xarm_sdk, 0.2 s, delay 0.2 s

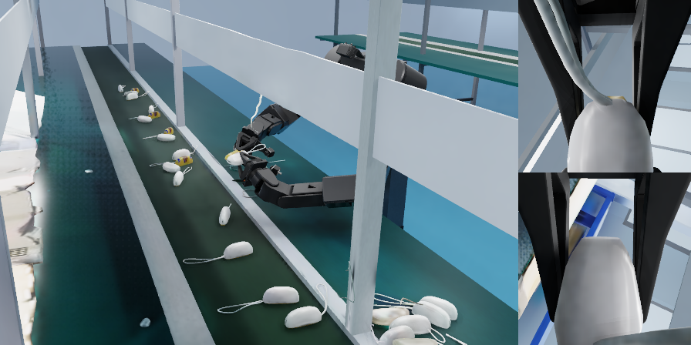R 481 -44 224, 66 73 -15, -20 37 91, 24. L 478 -14 210, 29 -86 41, 22 -36 -91, 29. Camera 1038 1681 808, -33 -88 -34, -94 35 0
right.set_servo_cartesian([480.6, -43.9, 224.1, 99.5, 23.0, 141.5])
right.set_gripper_position(206)
left.set_servo_cartesian([478.3, -13.7, 210.3, -65.5, 4.7, -159.4])
left.set_gripper_position(250)

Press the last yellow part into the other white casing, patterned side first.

right.set_servo_cartesian([485.0, -49.7, 230.7, 99.1, 22.7, 140.9])
right.set_gripper_position(306)
left.set_servo_cartesian([478.6, -17.1, 214.1, -65.6, 4.8, -159.7])
left.set_gripper_position(140)
